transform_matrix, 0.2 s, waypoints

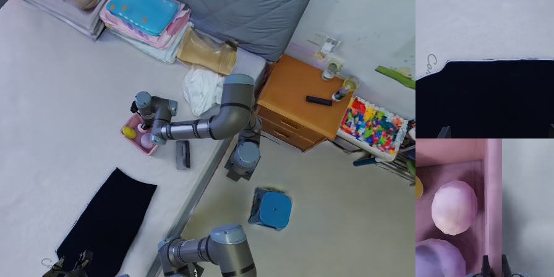R 545 -259 79, 2 10 -99, -17 -98 -10, 12. L 374 396 428, 49 1 -87, -2 -100 -2, 88. Camera 46 -6 1445, 13 -24 -96, -88 -48 0
right matrix: 0.985 -0.172 0.017 0.545 -0.173 -0.980 0.098 -0.259 0.000 -0.100 -0.995 0.079; gripper: 0.012
left matrix: 0.872 -0.021 0.489 0.374 -0.030 -1.000 0.010 0.396 0.489 -0.023 -0.872 0.428; gripper: 0.088

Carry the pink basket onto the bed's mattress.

right matrix: 0.985 -0.171 0.015 0.545 -0.172 -0.980 0.098 -0.259 -0.002 -0.099 -0.995 0.074; gripper: 0.000
